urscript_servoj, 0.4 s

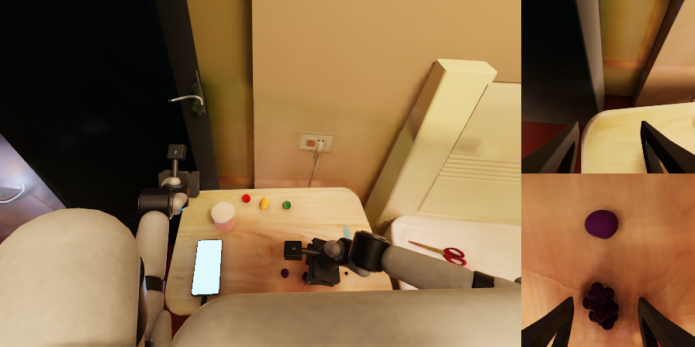R joints -4 48 -51 -119 -22 45 -43, 342 -79 22, 4 31 -95, 99 -13 0, 52. L joints 12 14 7 -113 6 43 -10, 586 262 136, 81 -6 -58, -7 -100 0, 49. Torso joints 640. Base. Camera 62 61 702, 69 -2 -72, -2 -100 0
servoj([-0.0649, 0.8443, -0.8948, -2.0712, -0.3807, 0.7897, -0.7510]) # right
rq_move(109) # right
servoj([0.2094, 0.2498, 0.1163, -1.9656, 0.1018, 0.7449, -0.1831]) # left
rq_move(115) # left
set_torso([0.640])
set_base([0.000, 0.000, 0.0000])

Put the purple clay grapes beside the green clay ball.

servoj([-0.0621, 0.8335, -0.8948, -2.0554, -0.3856, 0.7827, -0.7497]) # right
rq_move(108) # right
rq_move(112) # left
set_base([0.000, 0.000, 0.0003])
